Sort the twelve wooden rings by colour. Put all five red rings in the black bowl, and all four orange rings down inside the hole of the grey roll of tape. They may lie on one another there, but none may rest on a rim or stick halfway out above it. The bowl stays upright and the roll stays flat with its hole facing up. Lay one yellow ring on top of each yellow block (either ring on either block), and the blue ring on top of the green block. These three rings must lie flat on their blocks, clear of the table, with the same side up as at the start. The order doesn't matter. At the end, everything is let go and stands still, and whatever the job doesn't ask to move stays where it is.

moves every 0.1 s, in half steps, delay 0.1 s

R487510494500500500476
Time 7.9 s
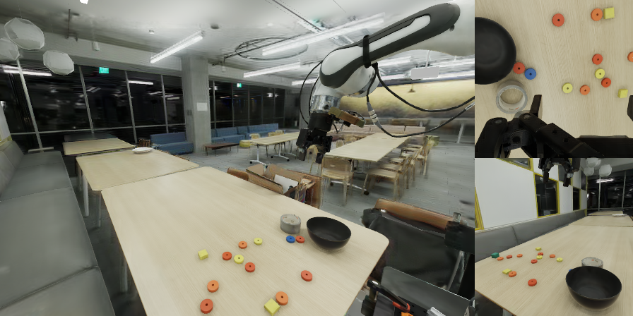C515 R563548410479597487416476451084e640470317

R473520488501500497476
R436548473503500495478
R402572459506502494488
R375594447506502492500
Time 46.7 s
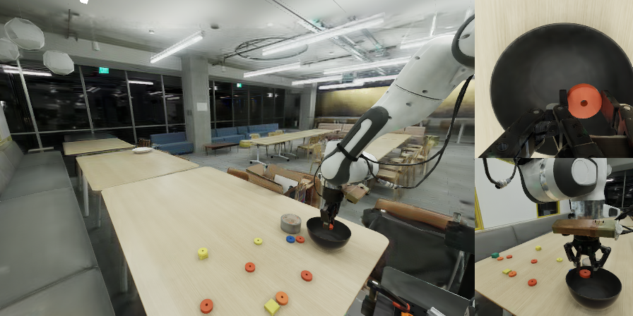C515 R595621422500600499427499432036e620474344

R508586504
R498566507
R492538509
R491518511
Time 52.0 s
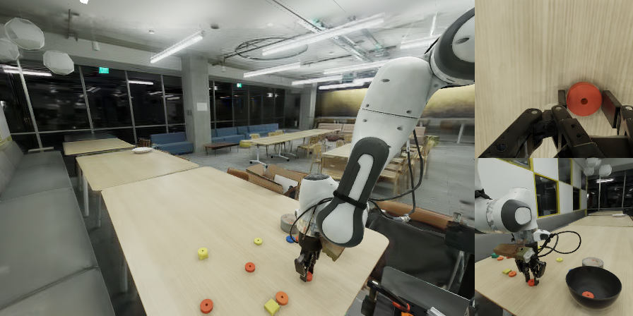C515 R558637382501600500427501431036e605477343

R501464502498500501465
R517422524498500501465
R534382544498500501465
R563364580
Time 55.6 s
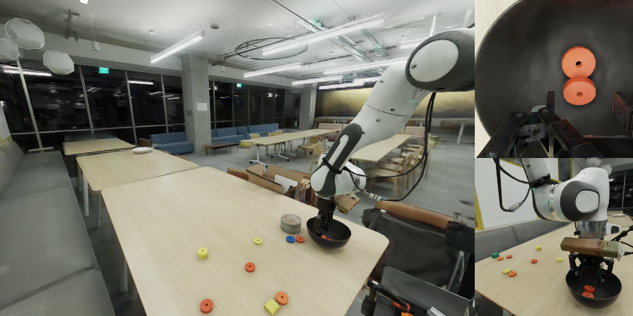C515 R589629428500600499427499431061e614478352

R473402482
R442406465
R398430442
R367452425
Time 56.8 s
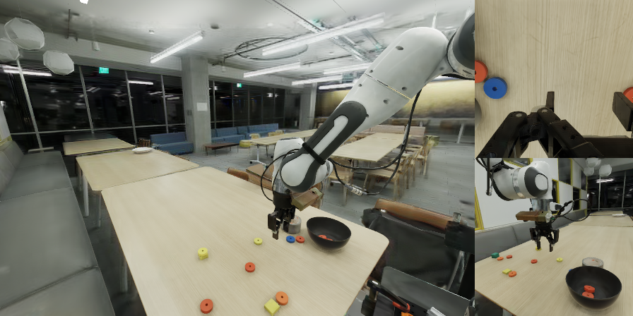C515 R533614399498600498428497430060e606476341

R360588454504502494500
R373602462504504494500
R412610483505504496500
R443614500506504498500
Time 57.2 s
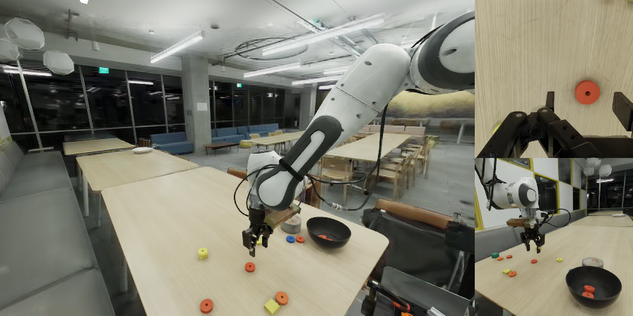C515 R515624390500600497428498431060e593483344

R468596513506502498500
R485574518506502500500
R489546516506502500500
R491526516506502500500
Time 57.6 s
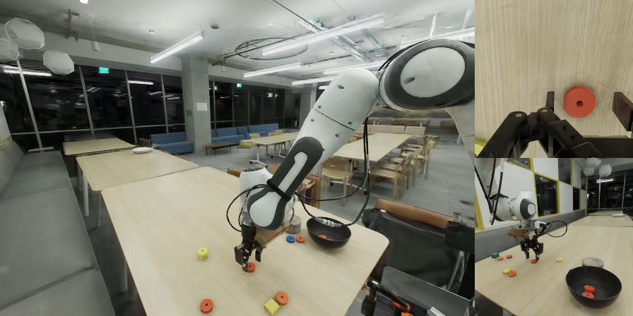C515 R512635390501600497428498431060e586489348

R492514513506502500500
R494512513507502502500
R498512511506502500500
R499514509506502500500
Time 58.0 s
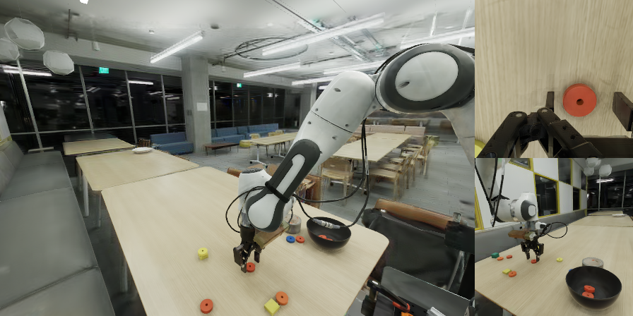C515 R511635390500600497428498431060e585490349

R501514508506500500500
R500512506
R501508504
hold
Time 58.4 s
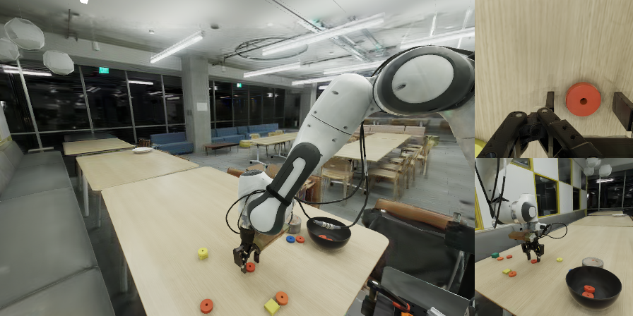C515 R511637392500600500427500431060e584491349

hold
R499496498
R499496496
R499496498
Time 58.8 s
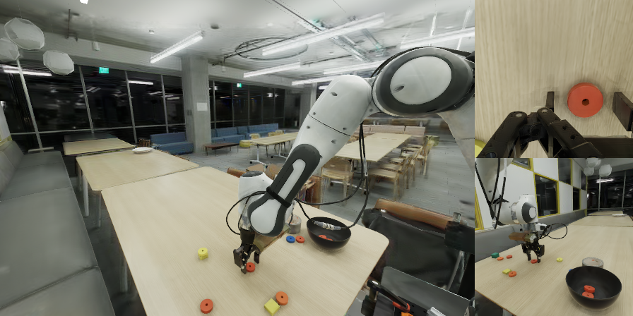C515 R511637392500600500428500431060e584491349

R499496498
R502496499
R503496501
R502496499
R500496500
R500496500
R500496500
R499496498500500500460
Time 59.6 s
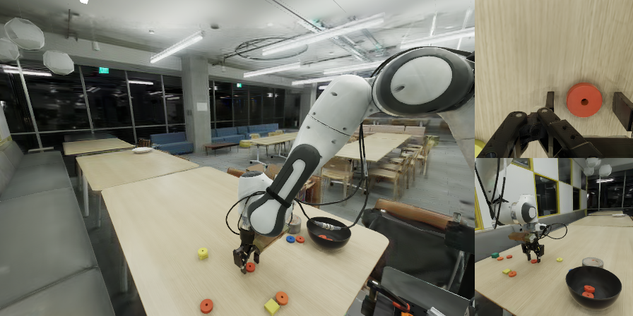C515 R511637392500600500428500431060e584491349

R501494497500500500460
R501496497500500500460
R501496497499500498460
R503482497499500498463
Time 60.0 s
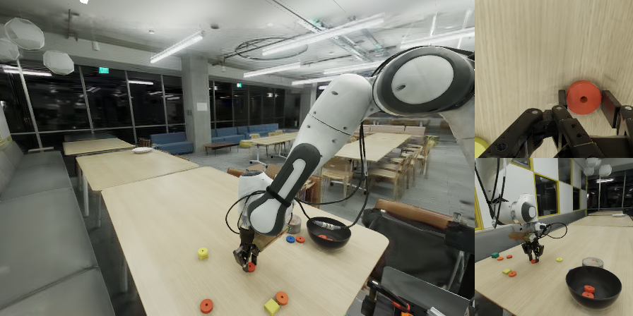C515 R510637392500600501428500431036e584491349

R503468497499500498465
R525432506499500498465
R549402513497500497465
R594392529
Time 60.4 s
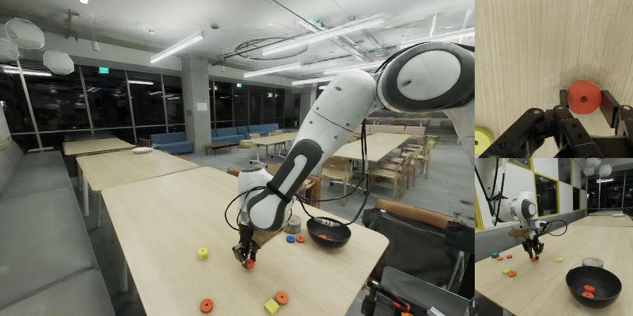C515 R510630393499600501427500432036e588487347

R632392542
R665412550
R680430551
R681450549
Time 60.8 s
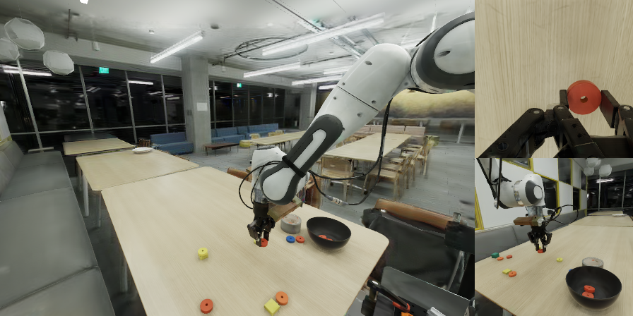C515 R529616404501600502427502432036e601479344

R678464546
R673476543494498502490
R669484544494498502490
R665494546495496504490
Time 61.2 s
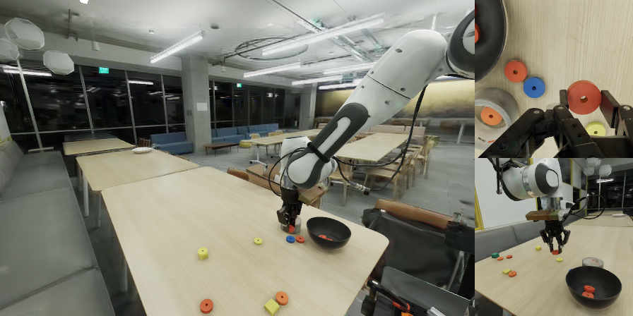C515 R556612415502600502426503432036e613474341

R662502549495496504490
R657518553497496503490
R654532556497496505490
R633556550497496505490
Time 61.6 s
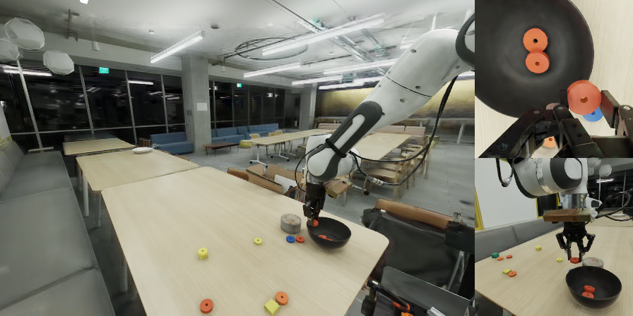C515 R582613424503600500427502432036e619473342

R615576548499498504490
R575592534
R542602526
R515588514
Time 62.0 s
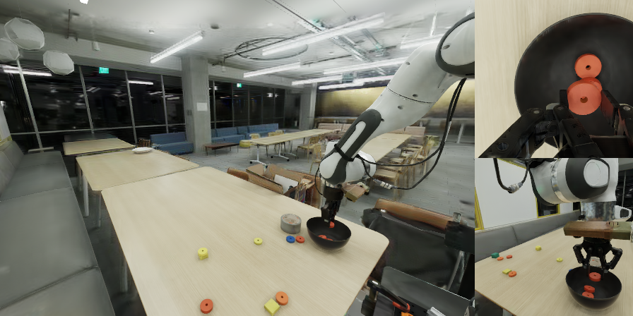C515 R598622429501600500426501433036e619475348

R501572510
R496546512
R492526515
R494512515
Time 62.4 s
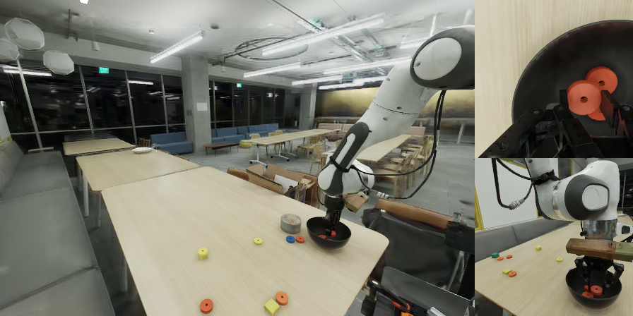C515 R598630429502600500427502432036e615478353

R494508515
R496508512
R498508511
R499510509
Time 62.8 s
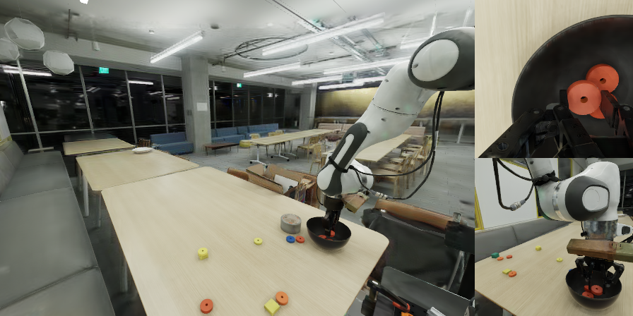C515 R598630430501600500427501432036e615479354

R498510507
R499508504
R499504503
hold
